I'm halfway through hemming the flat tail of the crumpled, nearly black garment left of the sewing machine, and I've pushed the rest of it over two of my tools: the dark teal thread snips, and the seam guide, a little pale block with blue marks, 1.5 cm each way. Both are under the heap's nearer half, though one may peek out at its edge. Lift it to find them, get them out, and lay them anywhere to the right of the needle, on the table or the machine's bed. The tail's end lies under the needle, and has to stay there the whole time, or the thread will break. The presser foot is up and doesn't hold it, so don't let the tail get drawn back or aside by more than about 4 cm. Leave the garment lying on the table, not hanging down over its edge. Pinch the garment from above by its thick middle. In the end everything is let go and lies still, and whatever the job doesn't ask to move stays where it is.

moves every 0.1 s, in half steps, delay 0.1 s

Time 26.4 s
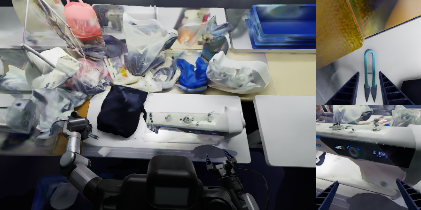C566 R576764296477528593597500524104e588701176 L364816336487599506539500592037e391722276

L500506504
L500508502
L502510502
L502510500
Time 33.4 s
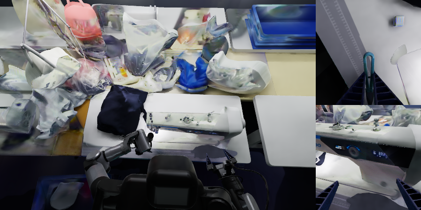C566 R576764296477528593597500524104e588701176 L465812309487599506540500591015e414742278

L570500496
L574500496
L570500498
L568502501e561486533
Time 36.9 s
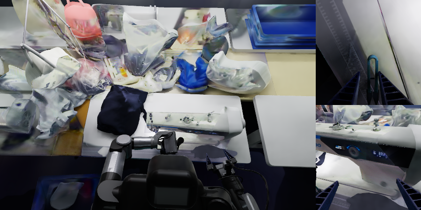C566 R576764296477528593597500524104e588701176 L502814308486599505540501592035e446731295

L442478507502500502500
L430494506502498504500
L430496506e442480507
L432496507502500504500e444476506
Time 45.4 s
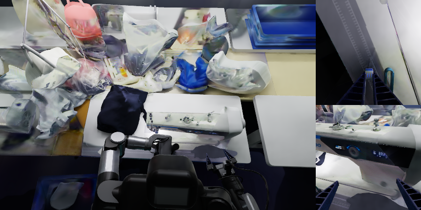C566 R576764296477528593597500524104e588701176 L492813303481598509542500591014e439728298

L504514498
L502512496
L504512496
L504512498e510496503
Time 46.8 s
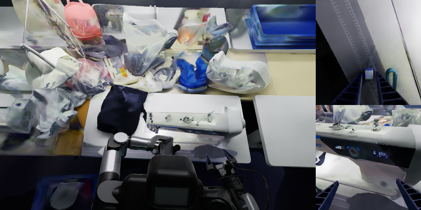C566 R576764296477528593597500524104e588701176 L494817303481598509541500591027e442728298

hold
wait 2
L495458492
L493416487
L488402473
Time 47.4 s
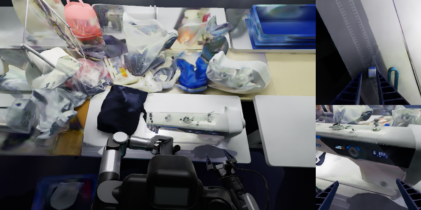C566 R576764296477528593597500524104e588701176 L493812301480598508541501591028e441727298

L478412454
L485450467
L497482492e499480510
Le503484508
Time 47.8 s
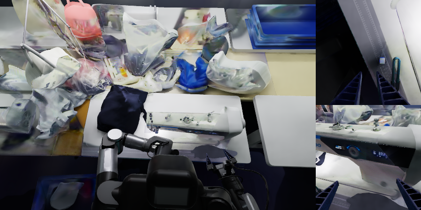C566 R576764296477528593597500524104e588701176 L490799295481598508542500591028e437722301

L498498504
hold
hold
hold
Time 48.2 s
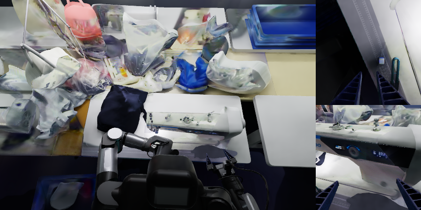C566 R576764296477528593597500524104e588701176 L490798295481598509542500591028e437720302

hold
hold
hold
hold
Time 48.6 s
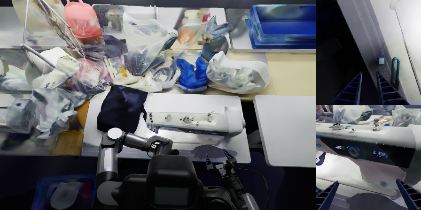C566 R576764296477528593597500524104e588701176 L490798295481598509542500591028e437720302

hold
hold
hold
hold
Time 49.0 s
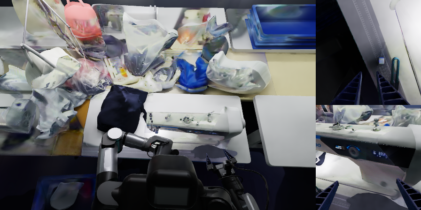C566 R576764296477528593597500524104e588701176 L490798295481598509542500591028e437720302

hold
hold
hold
hold
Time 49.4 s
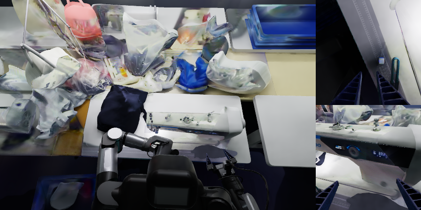C566 R576764296477528593597500524104e588701176 L490798295481598509542500591028e437720302

done
